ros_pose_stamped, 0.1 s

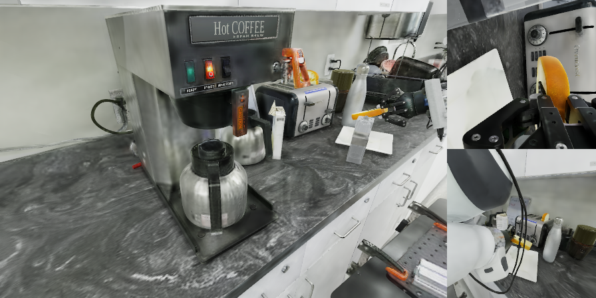R 427 -189 139, 84 33 -44, 48 -5 88, 14. Camera 57 638 418, 76 -44 -48, -52 -85 -3
pose: {position: {x: 0.4275, y: -0.1887, z: 0.1388}, orientation: {x: 0.553, y: 0.643, z: 0.468, w: 0.249}}
gripper: {position: 0.0136}

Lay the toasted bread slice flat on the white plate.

pose: {position: {x: 0.4345, y: -0.2112, z: 0.1032}, orientation: {x: 0.526, y: 0.696, z: 0.412, w: 0.263}}
gripper: {position: 0.0002}
